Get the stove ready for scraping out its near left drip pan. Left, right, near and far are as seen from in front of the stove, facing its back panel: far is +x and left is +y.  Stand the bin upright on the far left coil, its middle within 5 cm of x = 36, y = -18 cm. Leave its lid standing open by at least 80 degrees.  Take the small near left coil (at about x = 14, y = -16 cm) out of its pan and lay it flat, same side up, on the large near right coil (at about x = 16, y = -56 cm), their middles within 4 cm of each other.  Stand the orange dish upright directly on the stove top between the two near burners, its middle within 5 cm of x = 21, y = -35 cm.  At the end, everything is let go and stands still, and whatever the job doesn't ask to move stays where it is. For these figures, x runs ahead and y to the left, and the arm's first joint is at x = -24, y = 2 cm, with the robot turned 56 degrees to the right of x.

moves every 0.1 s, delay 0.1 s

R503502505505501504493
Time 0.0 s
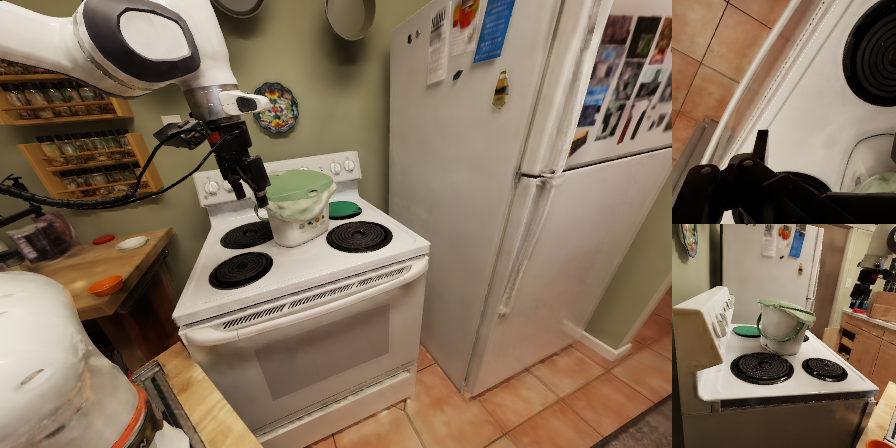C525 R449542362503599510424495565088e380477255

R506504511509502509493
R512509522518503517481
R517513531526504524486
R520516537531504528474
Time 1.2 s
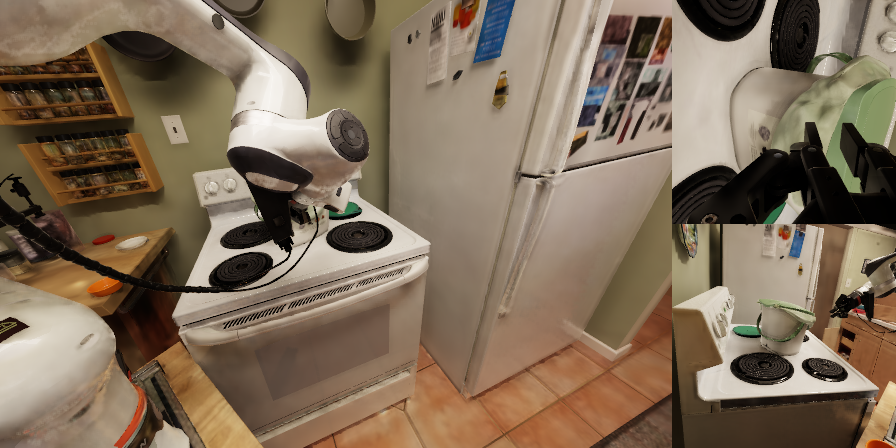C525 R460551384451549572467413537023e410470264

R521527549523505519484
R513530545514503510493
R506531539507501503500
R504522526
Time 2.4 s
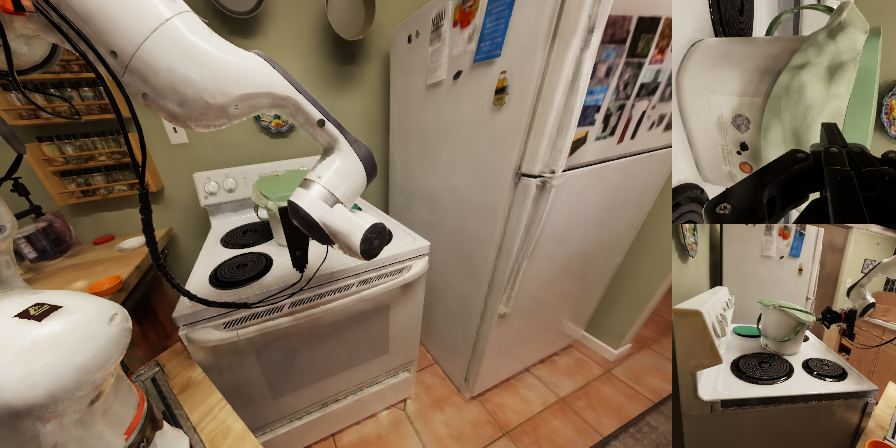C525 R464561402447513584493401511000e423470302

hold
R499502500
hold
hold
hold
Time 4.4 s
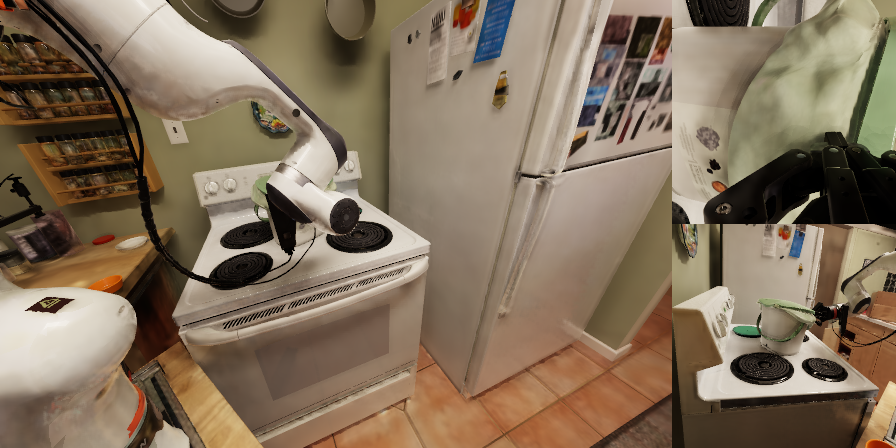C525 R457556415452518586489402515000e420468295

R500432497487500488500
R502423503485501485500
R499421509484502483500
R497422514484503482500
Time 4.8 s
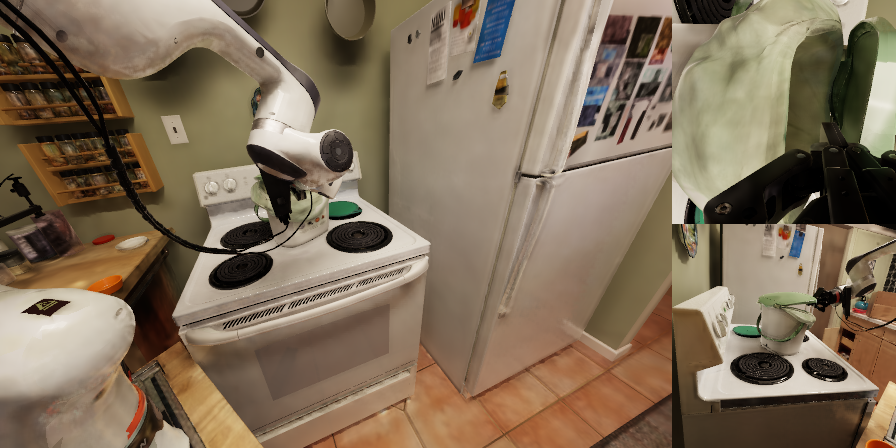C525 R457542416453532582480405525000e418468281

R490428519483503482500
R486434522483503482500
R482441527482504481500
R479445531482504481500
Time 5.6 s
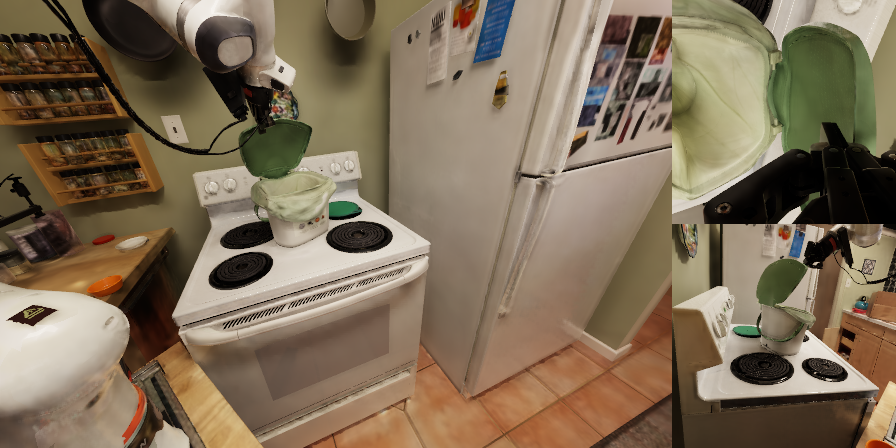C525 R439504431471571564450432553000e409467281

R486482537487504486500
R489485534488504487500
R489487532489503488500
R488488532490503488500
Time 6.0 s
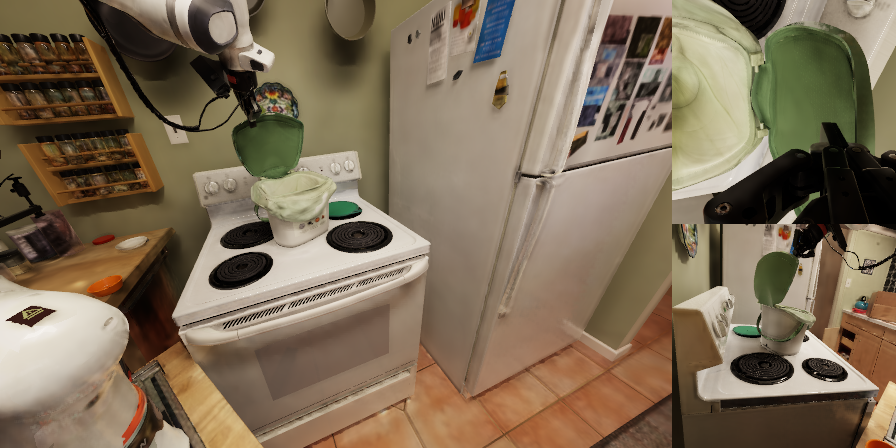C525 R430500441480582554442446561000e408467292

R499489520492503487500
R509491510493504485500
R528495488495504483514
R541498470496504482508
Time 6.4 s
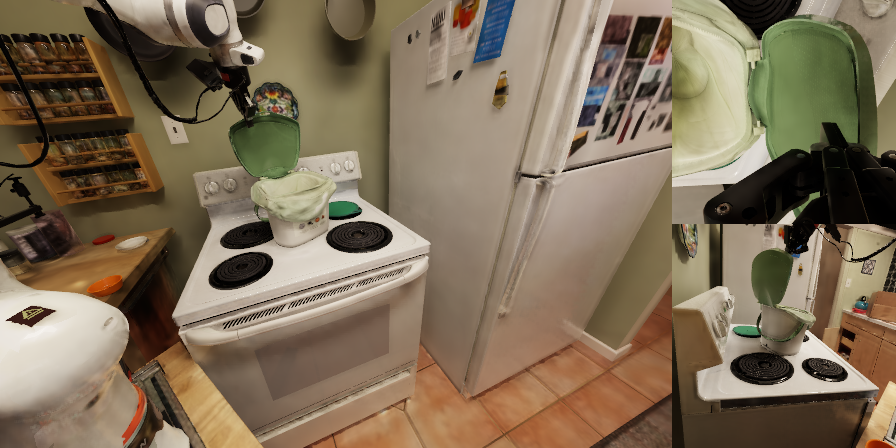C525 R427500447490588546437458565001e408468300

R549514459497503481517
R552530452497503481507
R550548451498501481520
R547559453500500482512
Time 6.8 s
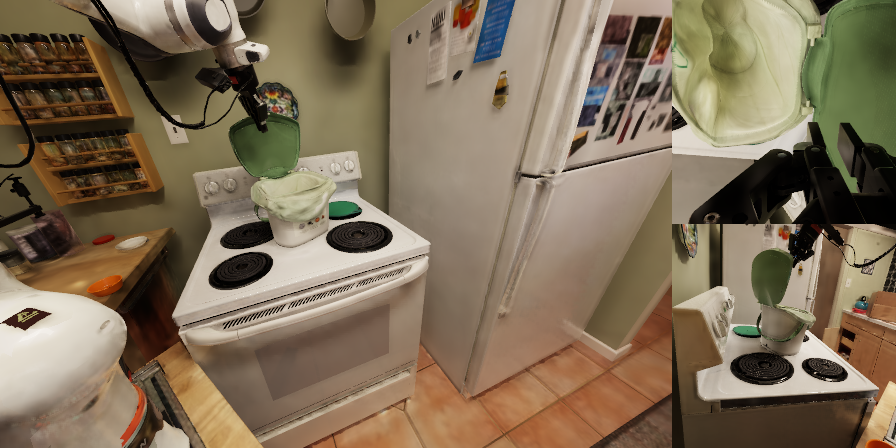C525 R439504440503591542434470569020e408467298

R545566454501499482523
R543567454501499482513
R540563456501499482522
R537557458501498483513
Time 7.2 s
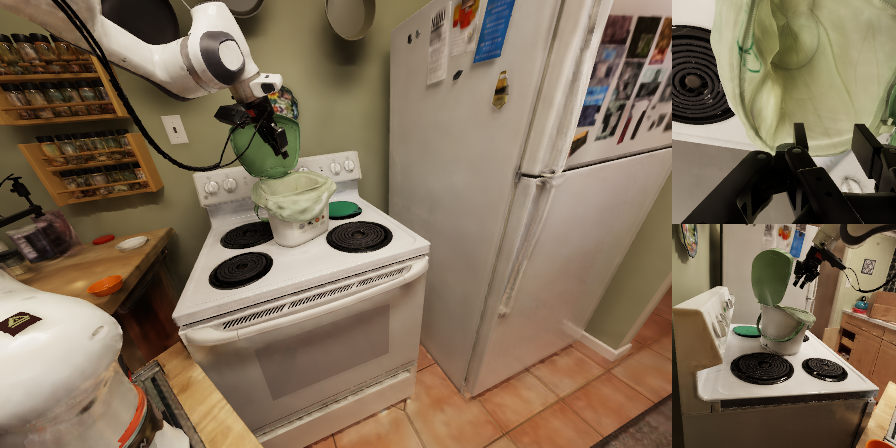C525 R454527429518591538431484570042e407466290

R528541466501498486514
R521528472502498488507
R512510482503498491500
R507498488503499493500
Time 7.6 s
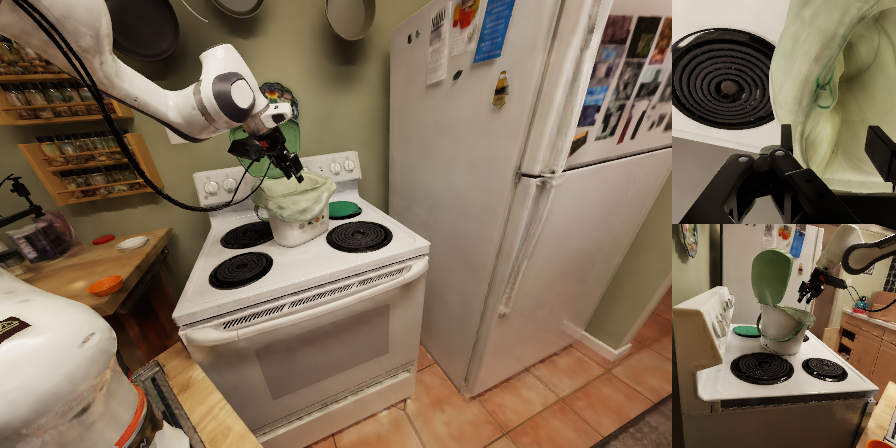C525 R463543421526589537429492570058e406466287

R504490492503499494500
R503488494504499495500
R503488495504499495500
R503489495503499495500
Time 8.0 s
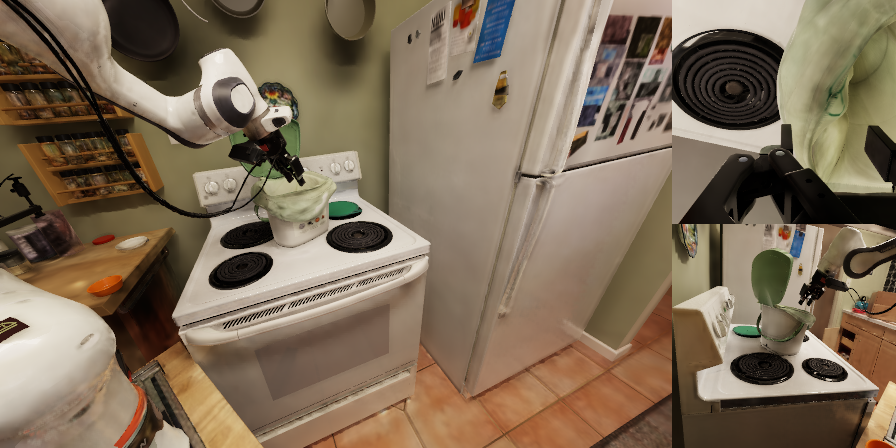C525 R464544419528589537428493569058e405466285

R502492495502500496500
R500494496502500497500
R499497499
hold
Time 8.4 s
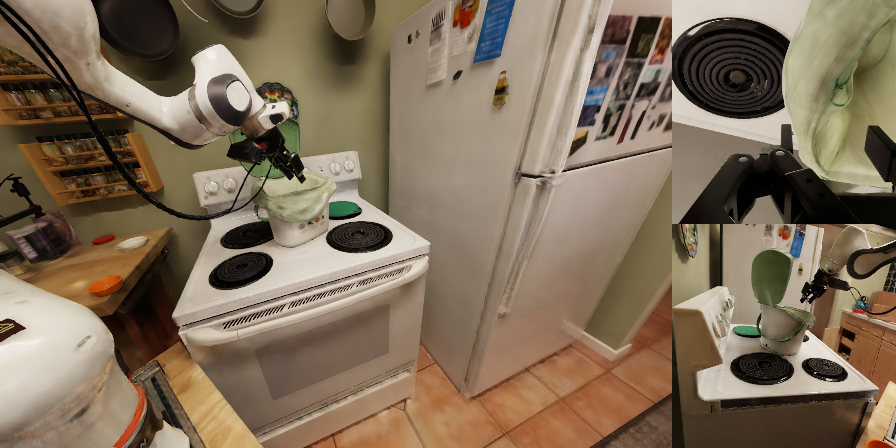C525 R464542418531586540427494569058e404466283

hold
R501501502
R501501502
R501501502
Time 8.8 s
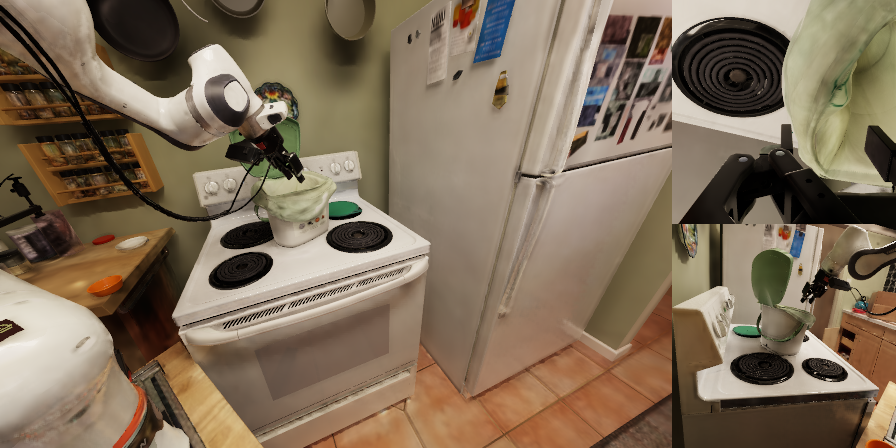C525 R464542418531586540428494569058e403466282

R501501502
R501501502
R501501502
R501501502
R501501502
R501501502
R501500502
R501500502
R501499501
R501498501
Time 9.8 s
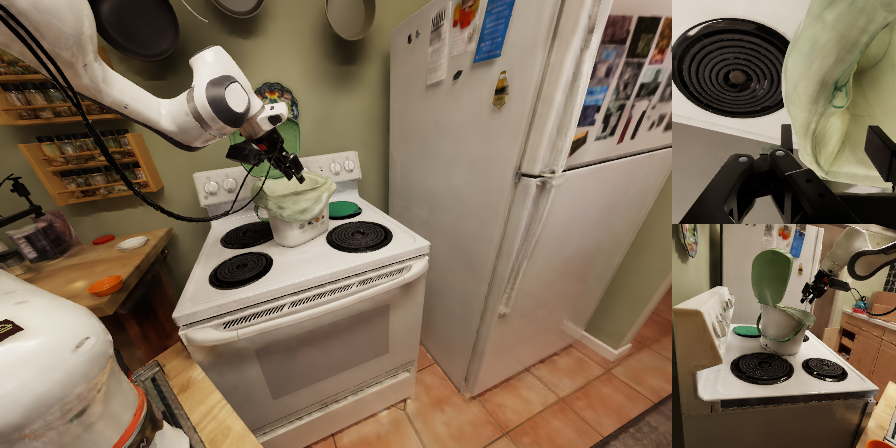C525 R464542418531586540428494569058e404466283

R501498501
hold
hold
hold
hold
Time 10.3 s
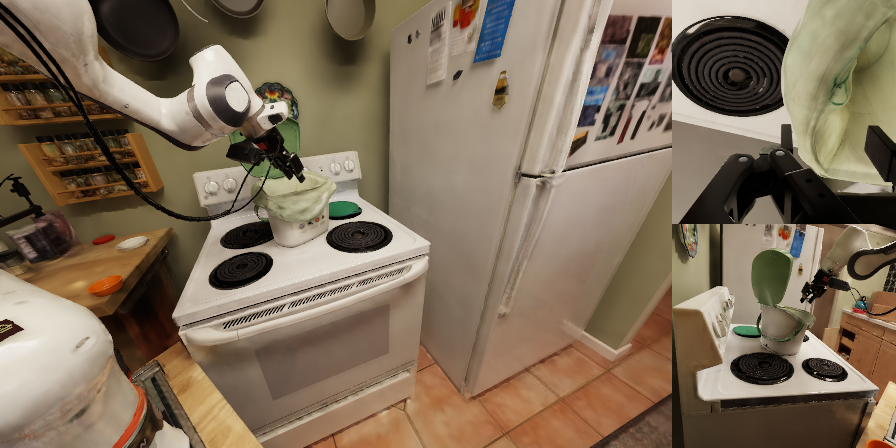C525 R464542418531586540428494569058e404466283

hold
R503508503
R506516507
R510527512
R513534516
R514539518
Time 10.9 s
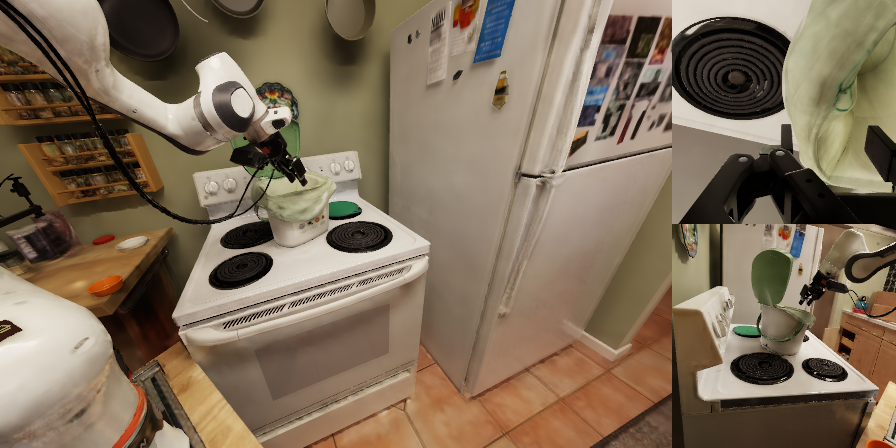C525 R466546420531586540428494569058e405466286

R514540519
R512534517
R511527516
R507515511500500500460
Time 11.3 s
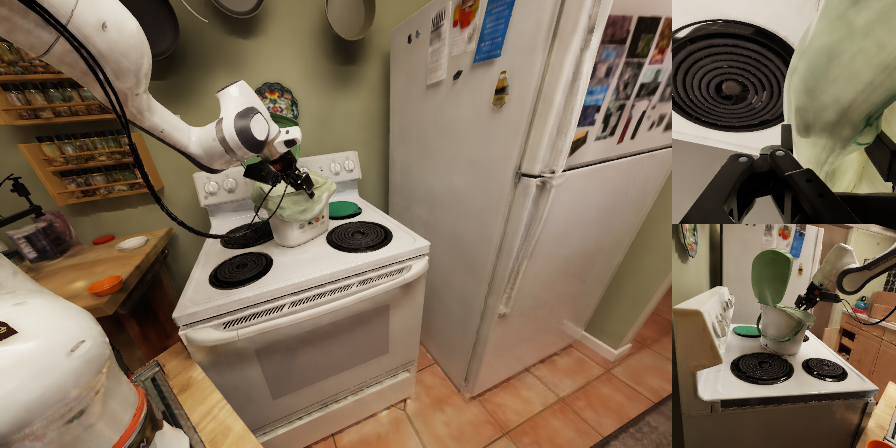C525 R469557424531587539428494569058e408467294

R504505507501501500460
R502499504501501500460
R501497502501500499460
R500497501501500499466
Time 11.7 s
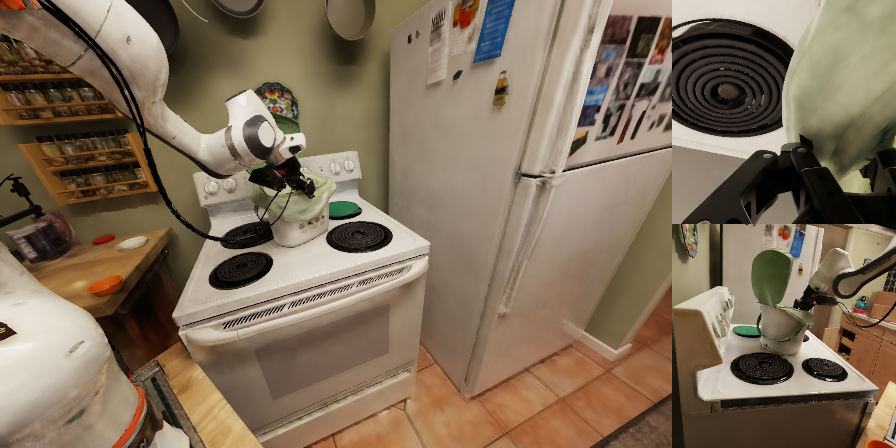C525 R471561427531587539428494569029e410467299

R500498500501500500476
R500499499500500500486
R499499499500500500491
R499499499500500500492
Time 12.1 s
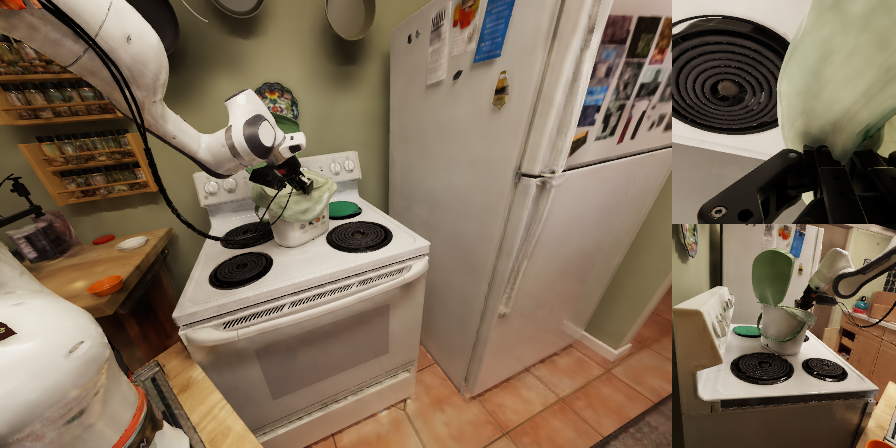C525 R471561427531586539428494569008e410467299

R499499499500500500492
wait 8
R499490499501500501492
R499480499502500502492
R484469499503504503492
R468459499504508503492
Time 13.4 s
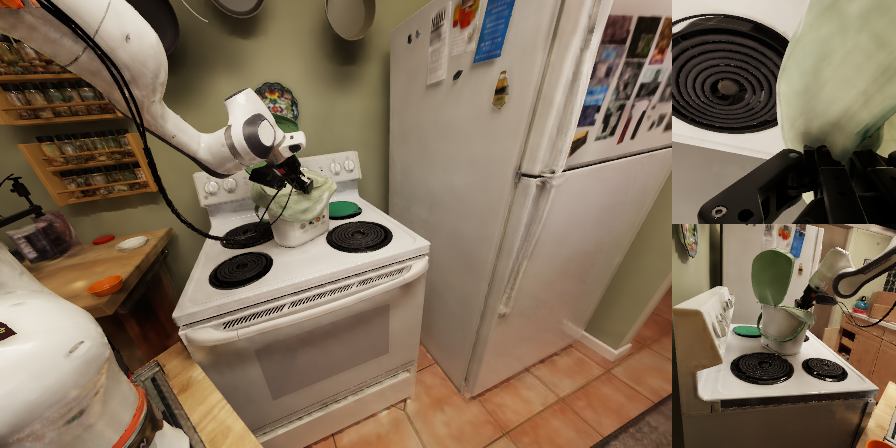C525 R471559427531586540428494569008e410467298

R445463500503514503492
R427469501503519502492
R419477501502521501492
R419483501502521500492
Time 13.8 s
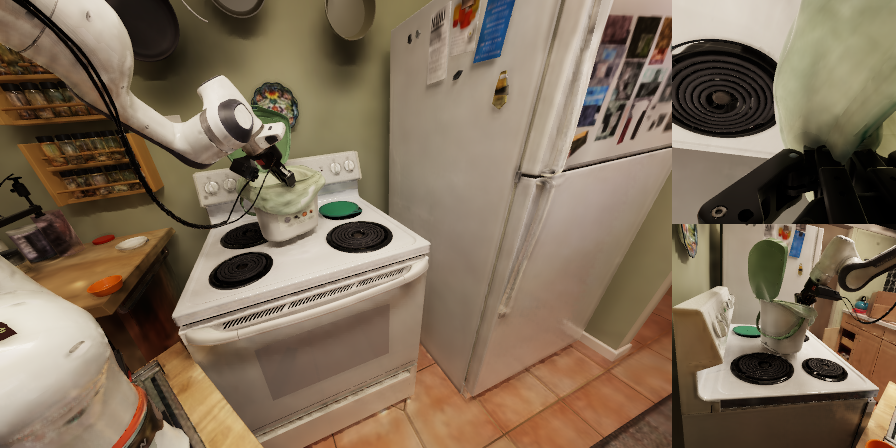C525 R456553427534587536438492578008e405467293

R423487502502521500492
R426489505503520500492
R429490507503519500492
R430491510502517500492
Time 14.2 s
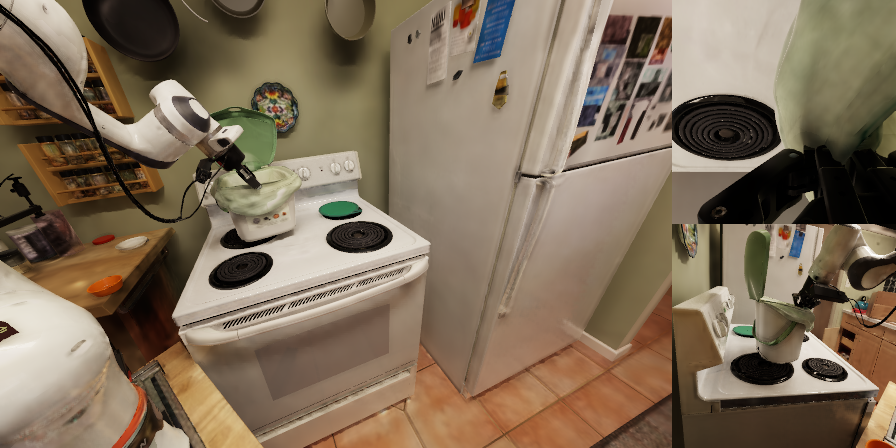C525 R430552426541586529455492589008e399467291

R444501511501514500492
R457511513500510500493
R477517514500507501493
R491519513499504501493
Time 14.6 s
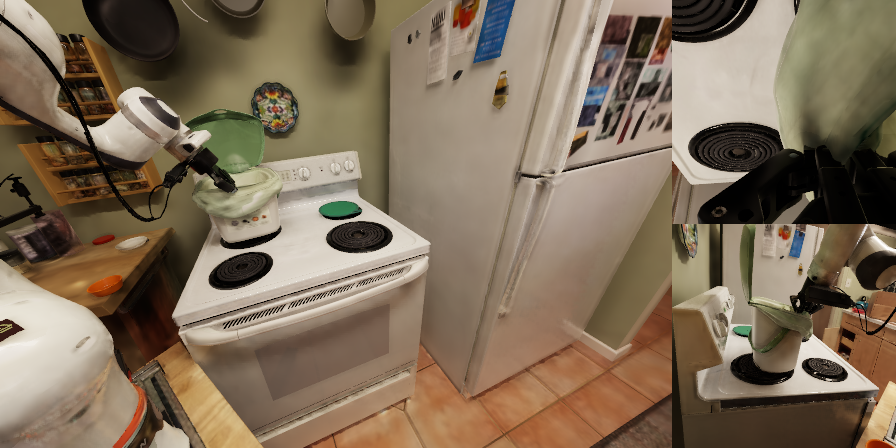C525 R413554425546586524466491594008e397467294

R498511512
R498505510
R498503508
R498503506
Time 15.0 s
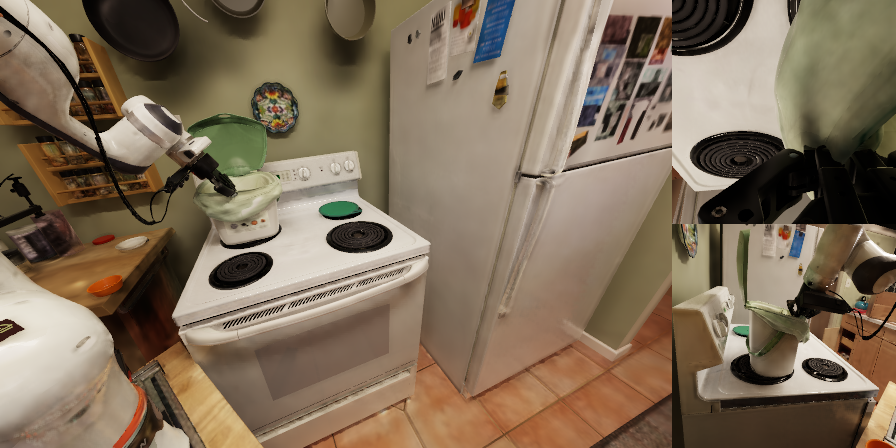C525 R412557427546586523469491595007e398467298

R498503505499500501528
R498503504499500501528
R498503502499500501527
R499502500499500500517
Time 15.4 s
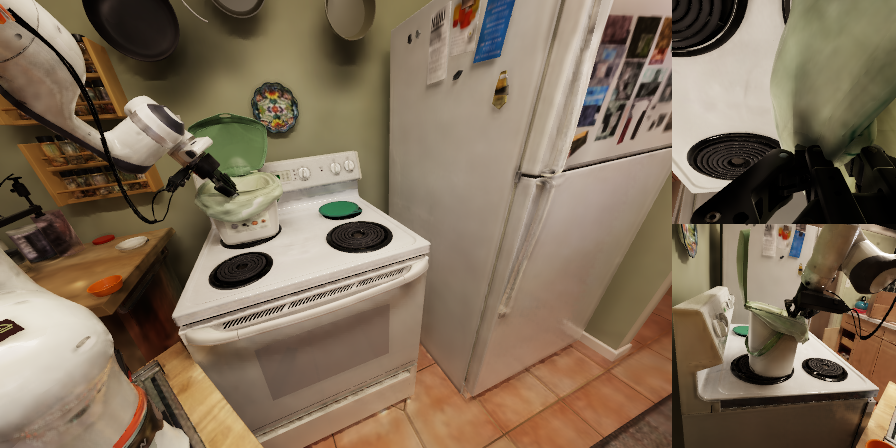C525 R411557429545586523469491595023e399467299

R499500498500500500508
R500499497
R501499496
R501499496
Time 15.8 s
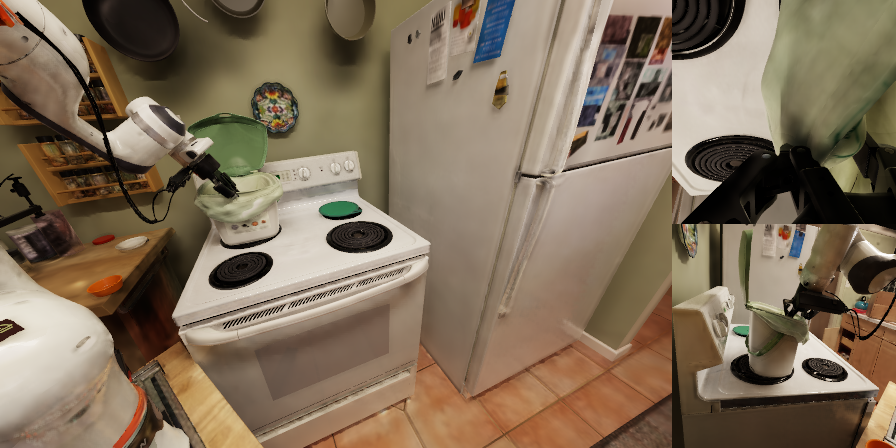C525 R411557429545586523469491595035e399468300

R501499496
R501499497
R501499497
R501499497
R501499497
R501499497
R501500497
R500501498
hold
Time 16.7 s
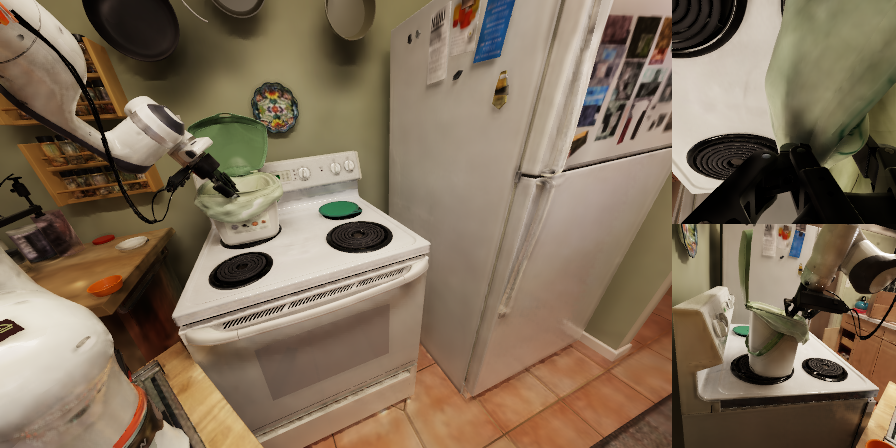C525 R411557428545586523469491595035e399468300

hold
hold
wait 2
R498489500500500500506
R495478500500500500506
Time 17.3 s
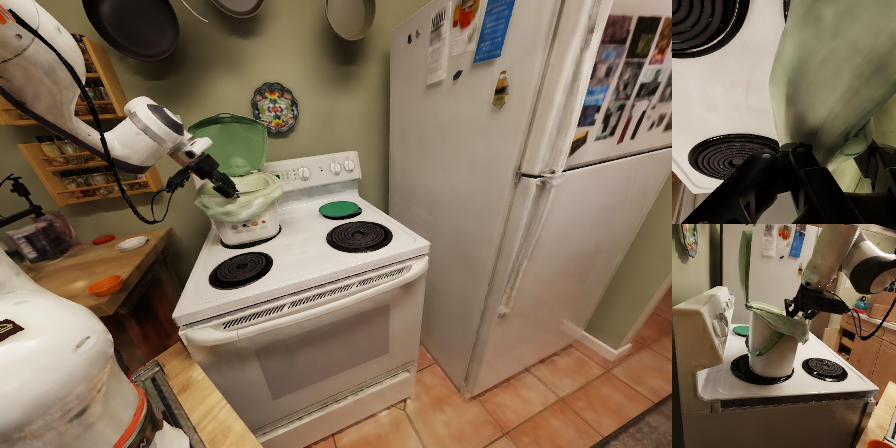C525 R411557428546586523469491595036e399467299

R479460494498499504520
R463446489495498509515
R438453482490496517522
R421466477487493524512
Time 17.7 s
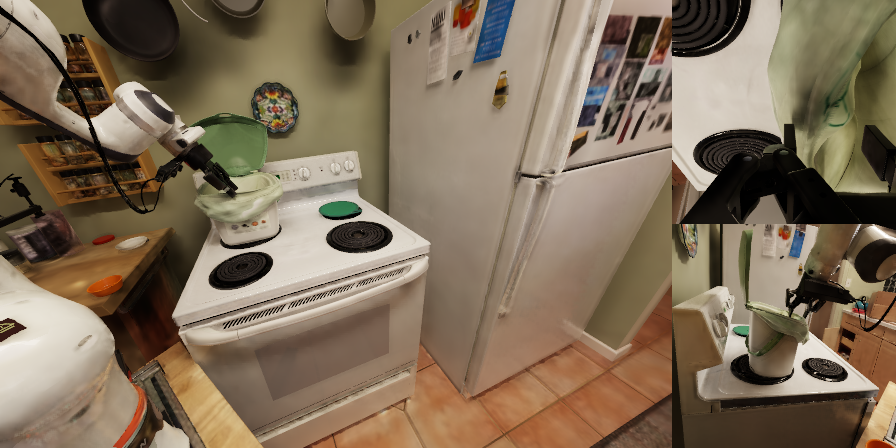C525 R408550427544587522470491595054e398467296

R411482474484492528518
R409491475483491530511
R410500474482491532517
R411507473482490533509
